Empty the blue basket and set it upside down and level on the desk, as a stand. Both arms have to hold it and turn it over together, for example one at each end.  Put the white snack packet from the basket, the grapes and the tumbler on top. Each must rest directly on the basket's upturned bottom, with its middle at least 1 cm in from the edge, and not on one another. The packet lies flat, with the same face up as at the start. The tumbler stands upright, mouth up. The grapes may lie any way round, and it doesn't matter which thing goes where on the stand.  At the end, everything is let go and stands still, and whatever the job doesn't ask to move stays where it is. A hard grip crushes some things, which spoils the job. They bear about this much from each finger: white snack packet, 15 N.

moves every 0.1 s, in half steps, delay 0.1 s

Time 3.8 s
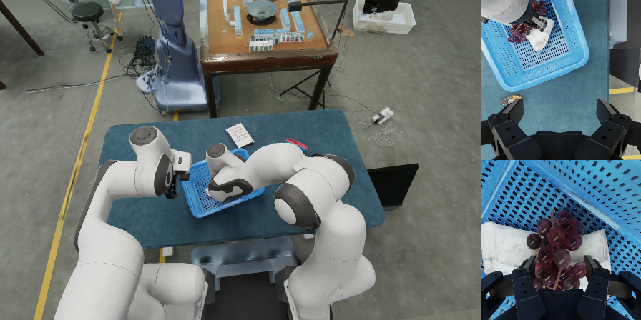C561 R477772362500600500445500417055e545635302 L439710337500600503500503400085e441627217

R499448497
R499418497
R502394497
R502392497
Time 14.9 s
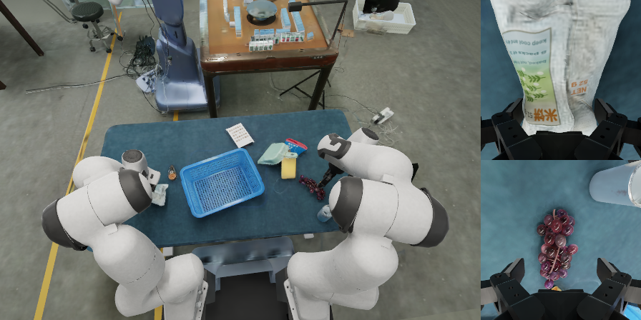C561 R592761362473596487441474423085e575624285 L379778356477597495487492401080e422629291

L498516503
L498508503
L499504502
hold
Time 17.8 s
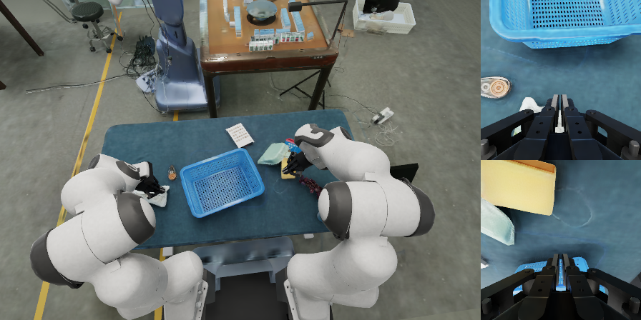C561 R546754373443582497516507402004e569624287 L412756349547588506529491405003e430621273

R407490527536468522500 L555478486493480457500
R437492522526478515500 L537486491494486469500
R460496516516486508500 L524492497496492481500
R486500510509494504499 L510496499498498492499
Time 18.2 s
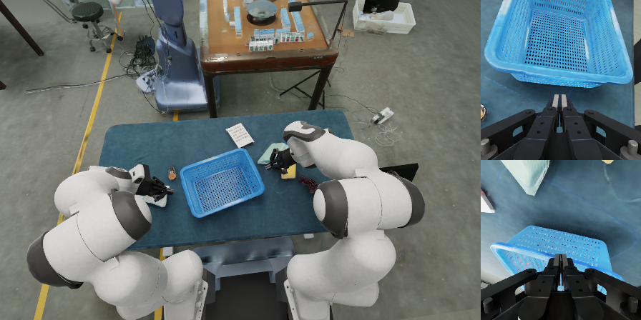C561 R528752377433574501534532412002e567625290 L422752347568572510537478410002e428621273

R495502504 L504498501
hold
hold
hold
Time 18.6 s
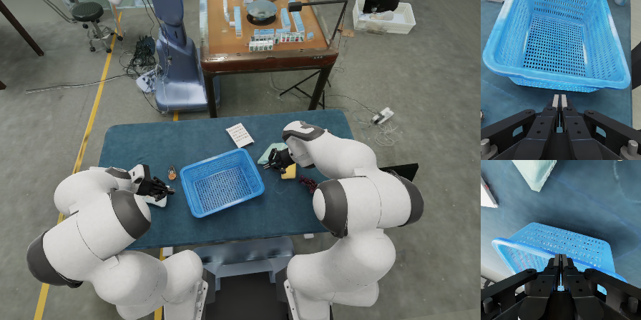C561 R527752378432573502535535413002e567625290 L423752347570571511537477410002e428621273

hold
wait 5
L500514500500500493499
L503526499502500487499
R497516501499500509499 L505556503505500475499
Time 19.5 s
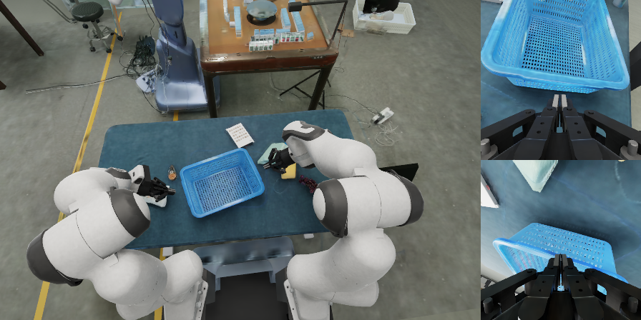C561 R527752378432573502535535413002e567625290 L423752346571570510536476410002e427621274

R494534501499500519499 L511570505505500467499
R489564502500500532499 L522570507505500472499
R483578503502500537499 L529560510503500481499
R463570504502500526499 L544536513503498492499
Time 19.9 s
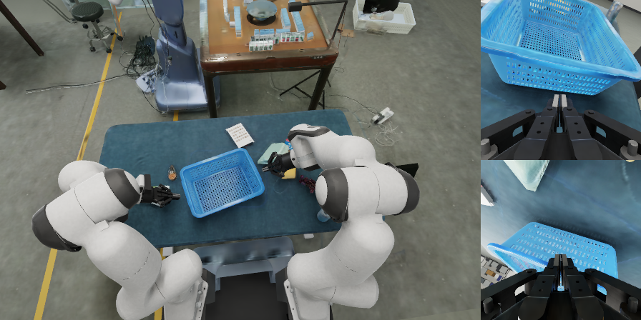C561 R525761378421561502529540413002e571631300 L427768346585552512530471409002e415632292

R451552508502500511499 L550530512
R442528507 L543524507
R449524504 L537518506
R469520499 L523510508
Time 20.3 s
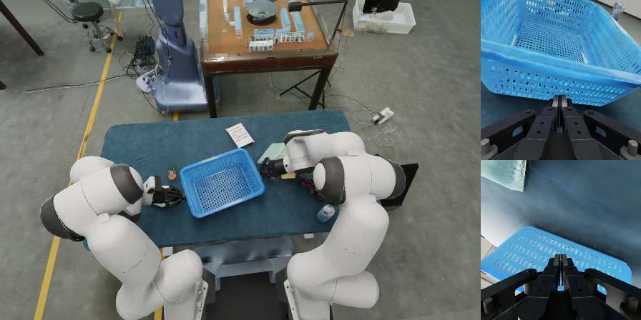C561 R516771379416554502525543413002e573639311 L435773348586550512530471409002e414635297

R478510497 L519506508
R486500496 L516502506
R482498490 L518500505
R482498488 L517500504
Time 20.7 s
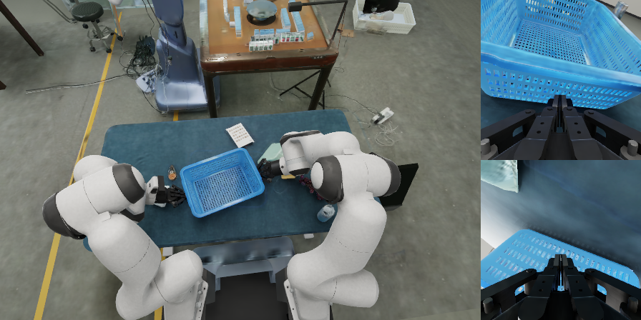C561 R512774379416554504524543413002e572641313 L438774349586550513530471409002e415636298

R482498488 L517500504
R483498489 L517500504
R483498489 L517500504
R482498488 L517500504
R482498488 L517500504
R483498489 L517500504
R483498489 L517500504
R479494488 L520496506
R477492487 L522494507
R477482487 L522484507
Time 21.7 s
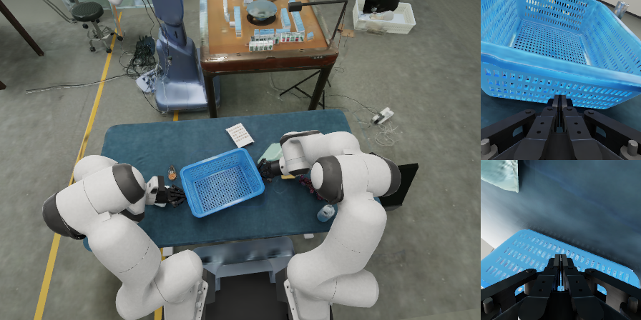C561 R512774379416555504524544413002e572641313 L438774349585551513531471409002e415635298

R478474485 L521474505
R477462484492496502499 L521462505496500495499
R478458483487494501499 L522456503491500492499
R477448484480494501499 L521448505486500486499
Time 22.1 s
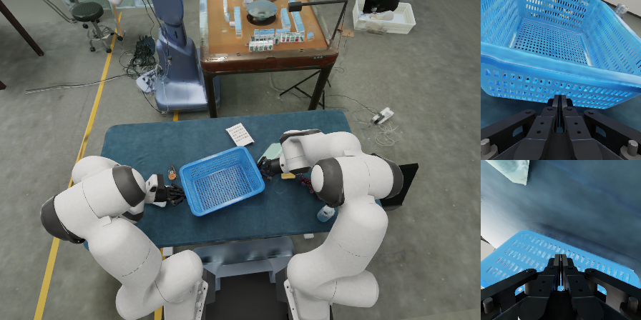C561 R513770380417555504524543413002e572639310 L438771349585551513531470410002e417633295

R477444484474494499499 L521442505482500483499
R475442483468492498499 L518440505476498479499
R475442483463492497499 L519440503471498478499
R476442482455494499499 L522440503466496472499
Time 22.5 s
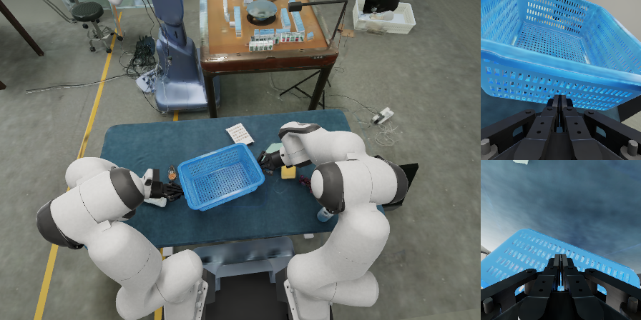C561 R512759379418557492526524407002e570634305 L438759349590542507529452417002e417631292

R478442483448494499499 L523440506461492469499
R477442484444494501499 L523442506457490464499
R475444488441498501499 L521444505454488464499
R477452484441500501499 L523448506454484464499
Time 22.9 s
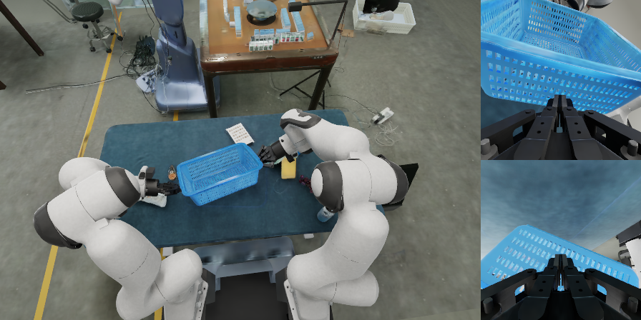C561 R513747379419552471526488404002e571635307 L439747348597523503520423439002e414633293

R478456485441502501499 L524452507455480467499
R478464485441506501499 L525462505454478469499
R477470487440508503499 L525468505452478470499
R476478486443510503499 L524476504453476473499
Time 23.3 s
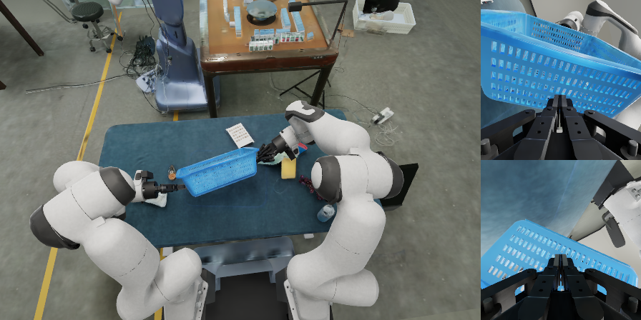C561 R513740377417536457521448417002e573641313 L439739348599502514506404473002e411634293

R476482489443512503499 L525480502454476476499
R477488487443516498499 L528486502451474479499
R478490485445518499499 L527488503449474480499
R478494485447520496499 L527490503448474484499
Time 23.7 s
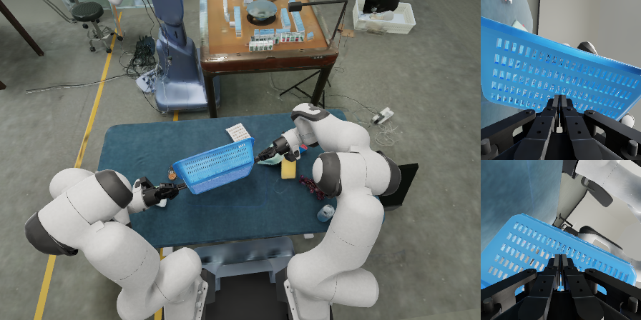C561 R512737377412517457512418444002e576645317 L439736348594495535490401511002e412631288

R477494484447522493499 L527488503447476486499
R478492483447522489499 L527486503446478490499
R478490483448522487499 L527488503445480492499
R478488483451522484499 L524488504444482494499
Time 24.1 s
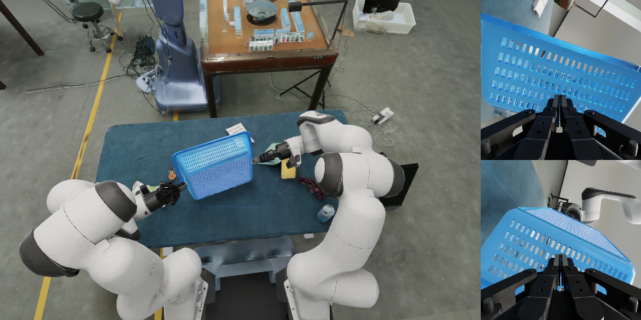C561 R512737376405508469499402479002e576644315 L440735348585505553476415546002e420624277

R478492483452522482499 L522488503444482494499
R479490481453520480499 L518488505443484495499
R480488484454518479499 L518490505443488495499
R480492487454516476499 L520494506442492497499
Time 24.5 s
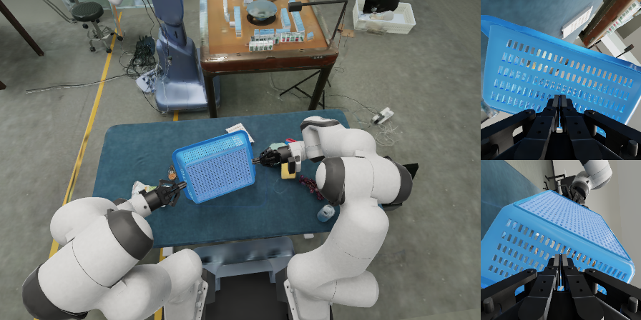C561 R512735376402513484484403517002e574637308 L439733349577526559464443573002e434618260

R479496488453516473499 L519500503442496497499
R479506488454514472499 L518508505443498495499
R479512488456512473499 L517514507441500494499
R479522488457508474499 L518528510446502495499
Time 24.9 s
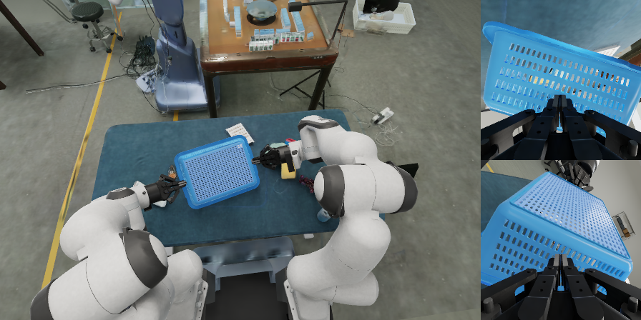C561 R512736376405529491471420552002e570631300 L439735350574549547457480588002e440618253

R479528488460506478499 L517532511451504494499
R478538490465502481499 L518544510458504491499
R477546492470500484499 L518548510462504492499
R478550493475498488499 L520552509471504493499
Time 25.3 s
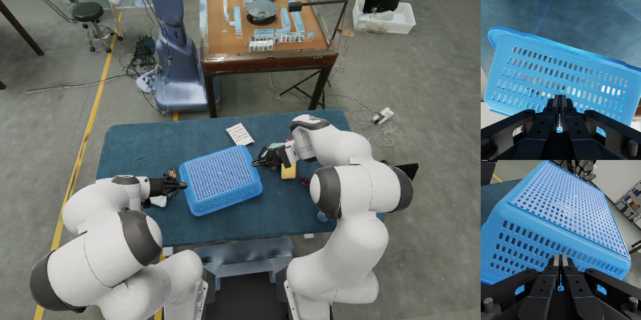C561 R512744377410543488463443573002e568631301 L438744351576559527457513590002e435619264

R478548490480498491499 L519550511477504494499
R478546490484498494499 L519550508484502494499
R478548490491498496499 L519548508491502496499
R478542490494496498499 L521542505
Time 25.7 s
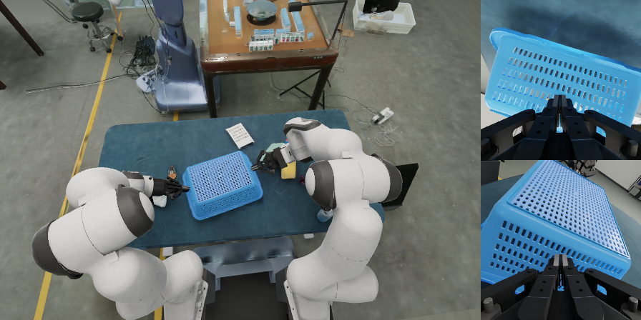C561 R512756377414547483460456580002e567636308 L438756351577561517459528587002e428622277

R481536489 L522536507
R481524489 L522526507
R481520489 L522520507
R480510491 L520510509
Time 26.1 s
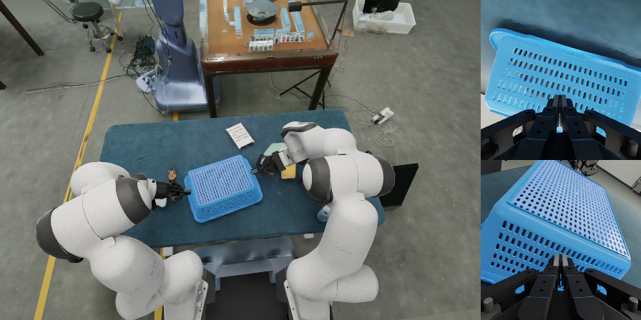C561 R512764377414548482459457581002e567640313 L438764351577561516459529587002e425625284

R480504491 L520504509
R481500489 L522498507
R481498489 L523496506
R479498488 L523496506
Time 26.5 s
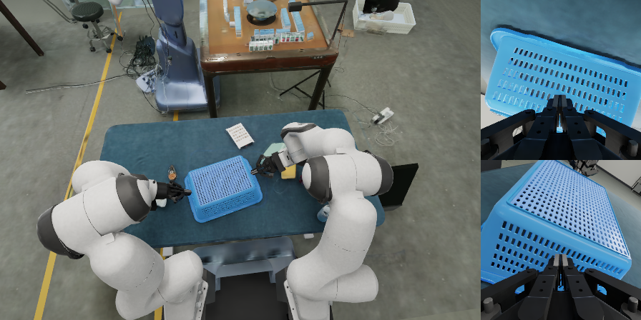C561 R512766377414548482459457581002e567641314 L438766351577561516459528587002e424626286

R479496488 L520496506
R479496488 L521496505
R479496488 L521496505
R479496488 L521496505
R479496488 L521496505
R482496490 L518496505
R486496493 L515496503
R495494497501496503499 L506494499
R504494498 L496492495503502499499
R518480502512490493499 L481478492509510511499
R534472511524486485499 L467466488514516522499
R542446509538478480499 L458448487516522537499
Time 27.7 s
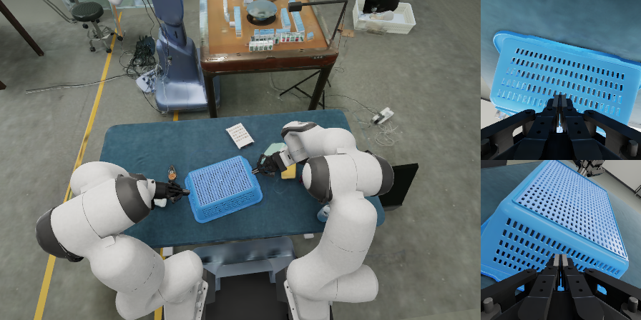C561 R514764378416551481454452575002e567640312 L435763351575564515463522590002e426625282

R541436496545470480499 L456442487516526547499
R561450485545464480540 L437458501510526557540
R579466479546460482540 L421480507503524560540
R607496471543456483540 L395518513498526561540
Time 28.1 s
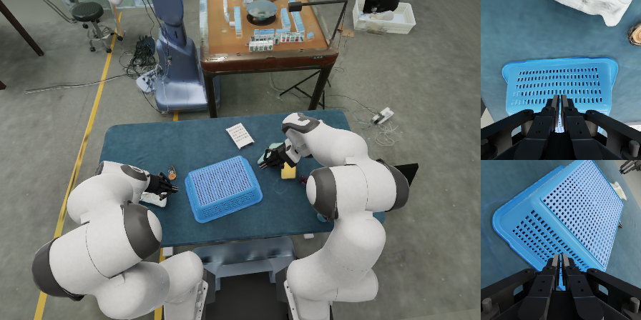C561 R525752378429569484432440542010e566630299 L423753350550586511477501597009e435619267

R619510467542456485540 L386536519496526560540
R622514466539452485540 L377548521493526560540
R621514468537450484540 L383546520491526559540
R568506481519472489540 L432526512493516536540
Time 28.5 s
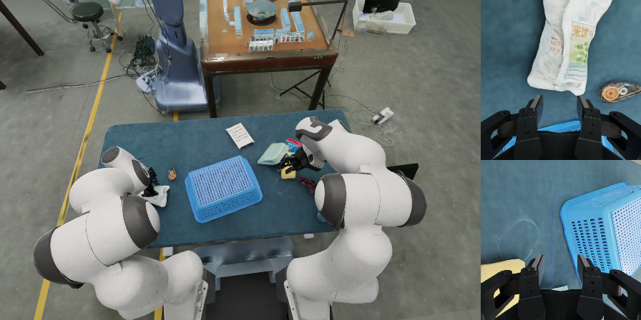C561 R550754373443581485419442495046e569626292 L399760354509600502498498600046e432621273

R568506478518472491535 L442524511493514532535
R593510473527454485526 L431532514492520538526
R632512466529448481517 L438538514492514533516
R627510462527446485508 L467532509494508520507
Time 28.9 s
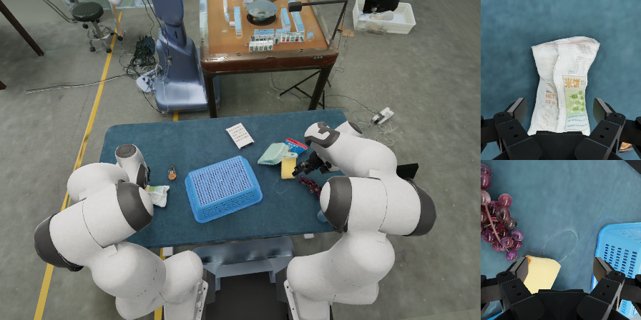C561 R570756368456589486420455460081e571625288 L384766356483598496511506599081e427624281

R600518473522450486500 L489506505499504509500
R583524477517454485500 L499496502
R554522484512468489500
R532518492507484493500
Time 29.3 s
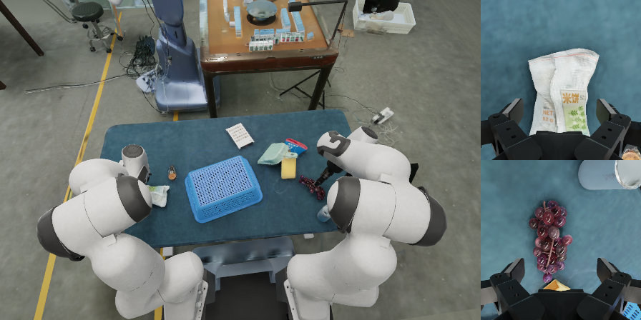C561 R590760363471595488437471428085e574624286 L381769357476597495513509599085e425626285

R509508497502492497500
hold
hold
hold
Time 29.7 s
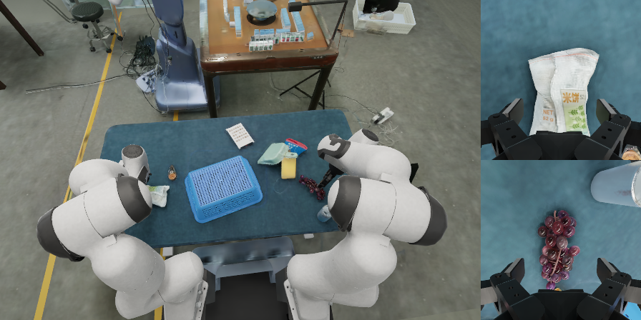C561 R593762362473596488440474424085e575624286 L382769357476597495513508599085e425625285

hold
hold
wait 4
R497512498 L497510501
R493522496 L496520499
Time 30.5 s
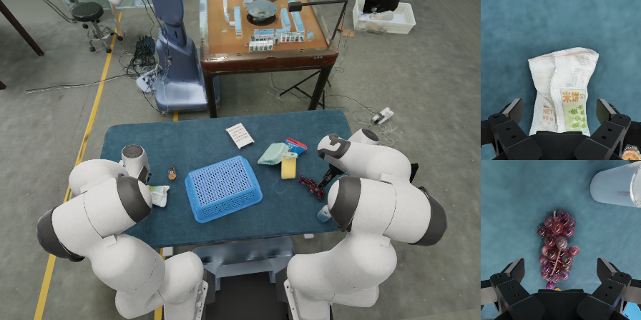C561 R593762362473596488440474424085e575624287 L382769357476597495513508599085e424626285

R487548494 L489544498
R482564495 L484558499
R482570495 L484554502
R482564498 L488540504
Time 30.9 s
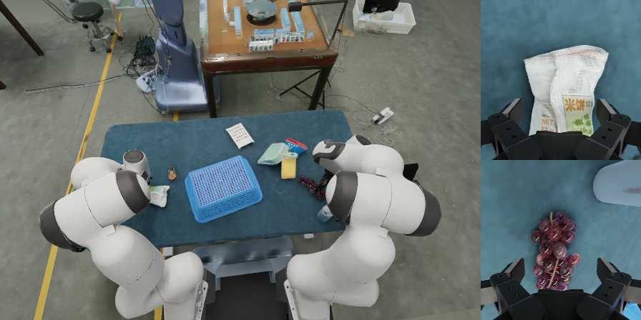C561 R590772360474596487440473424085e575626291 L380778356477597495513508599085e421629291

R488540499 L492520504
R493524500 L494512501
R499506502502500501460 L497508501
R499502502502500501460 L497504501
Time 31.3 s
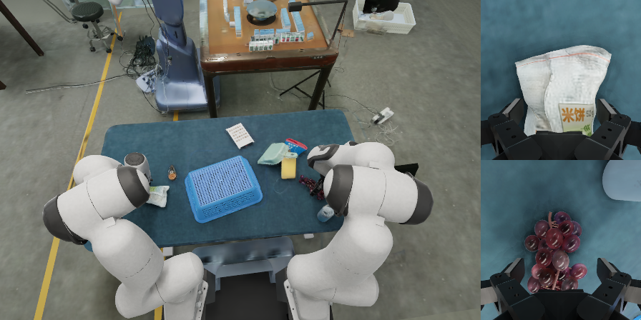C561 R588779359474596487440474424085e576629297 L379782356477597495513508599085e420632294

R499502502502500501460 L497504501
R499502502500500500460
R500502500500500500460
R500502500500500500460
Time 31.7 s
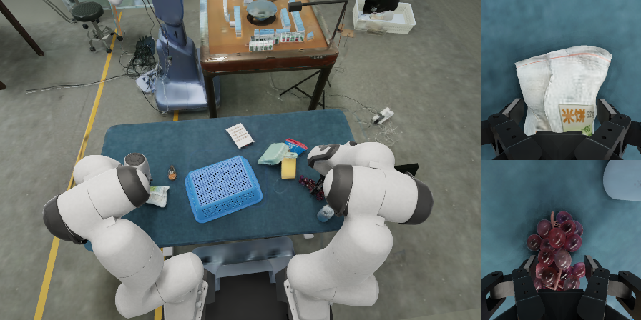C561 R588779360473596488440474424054e576629297 L379782356477597495513508599085e419632295

R500492500500500500460
R500482500500500500460
R500452500
R501428498
